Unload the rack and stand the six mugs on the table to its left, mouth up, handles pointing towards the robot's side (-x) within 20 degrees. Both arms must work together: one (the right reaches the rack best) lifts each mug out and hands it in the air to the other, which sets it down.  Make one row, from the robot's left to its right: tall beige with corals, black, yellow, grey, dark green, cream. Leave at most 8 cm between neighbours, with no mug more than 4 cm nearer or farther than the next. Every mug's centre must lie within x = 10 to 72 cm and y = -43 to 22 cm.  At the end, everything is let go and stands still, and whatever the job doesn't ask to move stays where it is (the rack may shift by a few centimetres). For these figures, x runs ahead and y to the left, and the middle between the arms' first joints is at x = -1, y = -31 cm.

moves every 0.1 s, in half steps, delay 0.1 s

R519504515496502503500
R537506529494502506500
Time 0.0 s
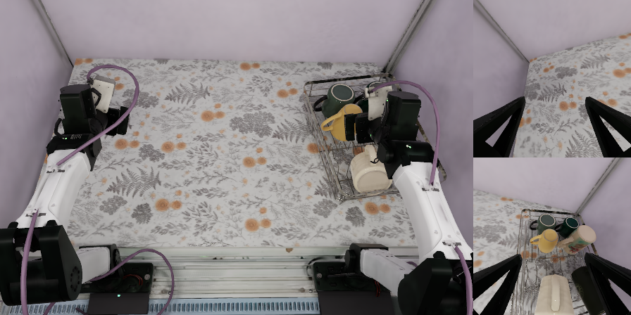C559 R588672388510555583597475505093 L421680395491551585597523497093

R554508547490504510500
R564496562491506513500
R547480557498502512500
R545480556496500516500
R549488553492500519500
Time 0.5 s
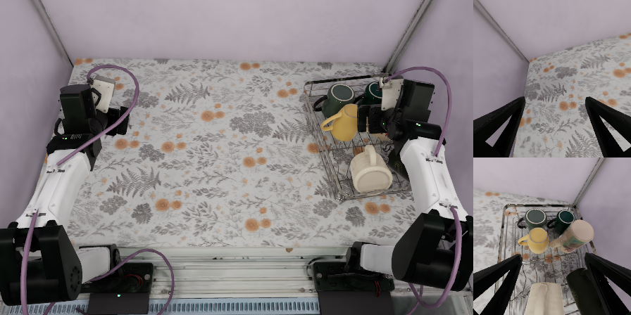C559 R600677397512564576598482500093 L421680395491551585597523497093

R560490562489504521500
R541492547492502516500
R536498542492500516500
R539498541491502518500
R551494552490504519500
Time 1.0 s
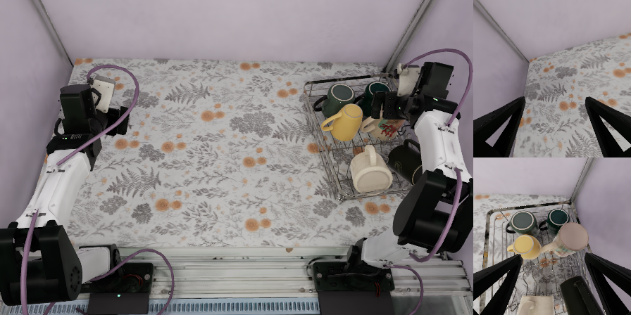C559 R611679406508571570600491497093 L421680395491551585597523497093

R542496541492504514500
R531502530492502514500
R522500523494500511500
R527494530499500511500
R527496530500500509500
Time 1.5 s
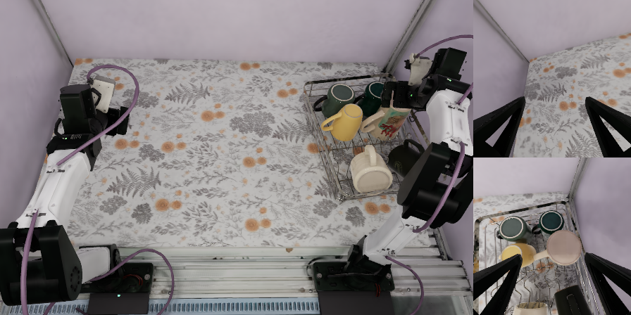C559 R619681414506576565600497494093 L421680395491551585597523497093

R519498519498500508500
R514496516499500506500
R508494515
R509494514
R510498515
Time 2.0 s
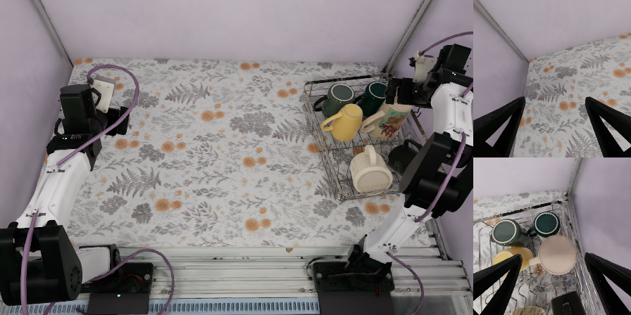C559 R623684416505578563600500493093 L421680395491551585597523497093

R512498516505498503500
R513496518506498501500
R510490519509498500500
R507484517509496500500
R505480516509496500500
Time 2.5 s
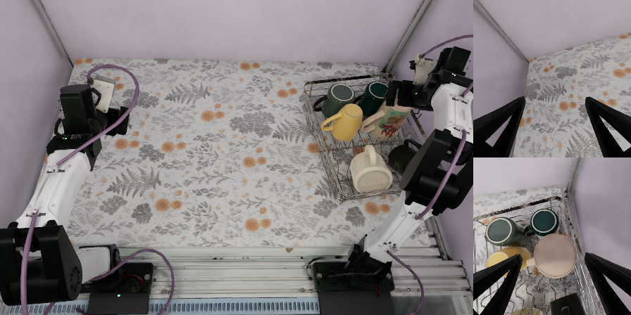C559 R624686417504579562600501492093 L421680395491551585597523497093

R503480515509496500500
R503482515507498499500
R503482515507498499500
R505482516507498499500
R505482516507498499500
R503482515507498499500
R503480515507498499500
R503478515508498498500
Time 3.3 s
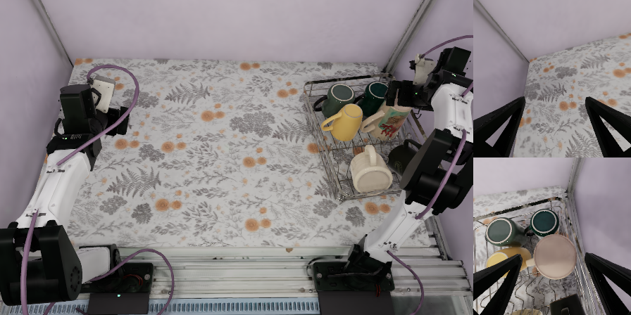C559 R624686417504579562600501492093 L421680395491551585597523497093

R503478515508498498500
R503478515508498498500
R506478514508498498500
R506478514508498498500
R504480514507498499500
R502482513507498499500
R502484513507498499500
R503484511507498499500
R503484511507498499500
R503486511506498501500
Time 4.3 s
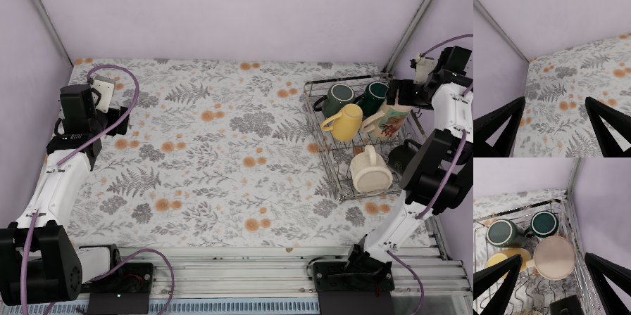C559 R624686417504578562600501492093 L421680395491551585597523497093

R502486510504498500500
R502486510504498500500
R502486510
R502488510
R502488508
R501490507
R500492504
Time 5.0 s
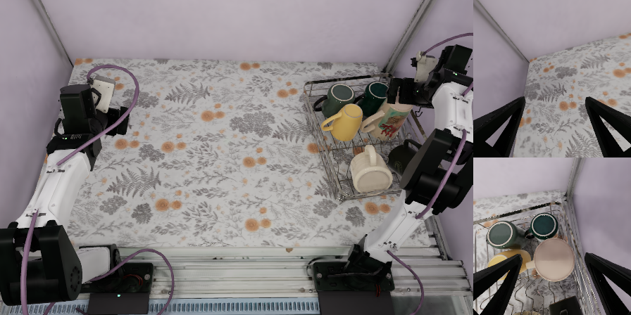C559 R624685418504577563600501493093 L421680395491551585597523497093

R500494504
R500494504
R502506505
R502518505
R502536505
R503552504
R502556501
R502548501
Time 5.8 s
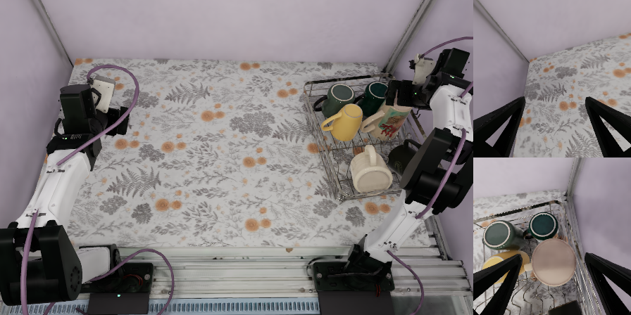C559 R625690418504577563600501493093 L421680395491551585597523497093

R503538504
R503532504
R502530501
R502528501
R501530498
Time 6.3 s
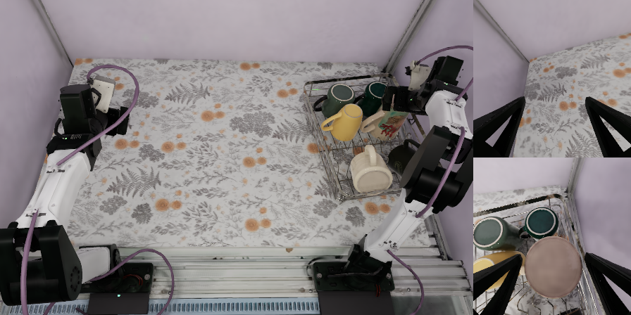C559 R625694419504577564600500493093 L421680395491551585597523497093

R501530498
R499532497
R499528497
R499522497
R498516499
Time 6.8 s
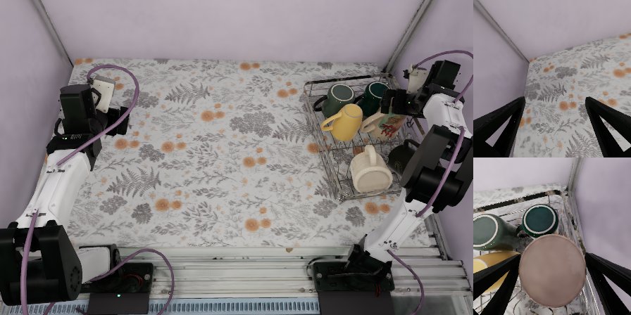C559 R625697419504576564600500493093 L421680395491551585597523497093

R497514496
R497514496
R497516496
R497516496
R497516496
R497516496
R497516496
R497516496
R498514495
R498510495
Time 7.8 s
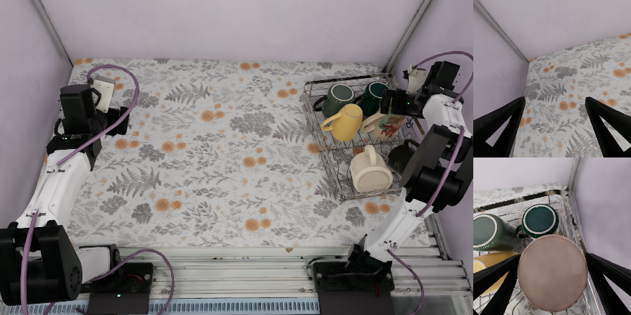C559 R625698419504577564600501493093 L421680395491551585597523497093

R499504497
hold
hold
hold
R500500500502500501460 L508490498498502492460
R500500500500500500460 L514482496496506486460
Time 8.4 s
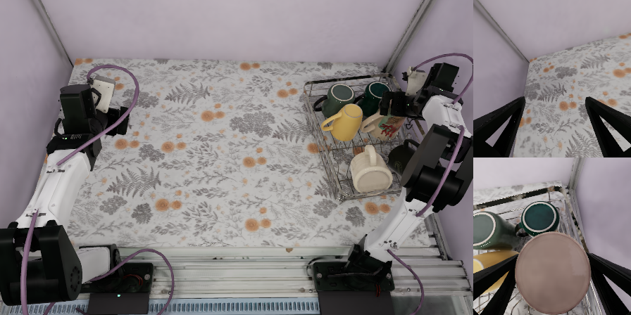C559 R625698419503577564600502494080 L421681395491551585597523497080

R500500500500500500460 L527476492493508478470
R501500498501500498460 L536468492495510472495
R501500498501500498460 L541472490495512468500
L545480488492514464500
L545484488493514462500
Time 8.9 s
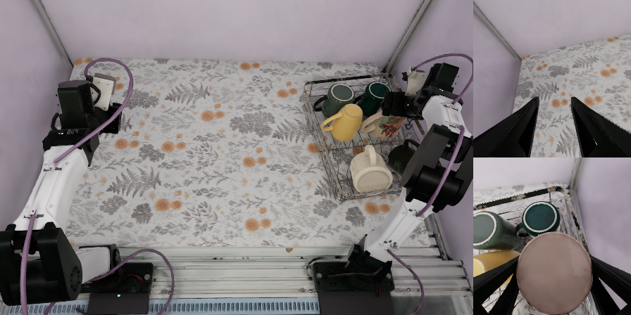C559 R625698419503577564600501494079 L425679393501557582599510491050

L544480490493514462500
R501480498 L541480490493514462500
R501462498 L541480490493514462500
R501432498 L540482492493514462500
R498404499500500500490 L540486492491514461500
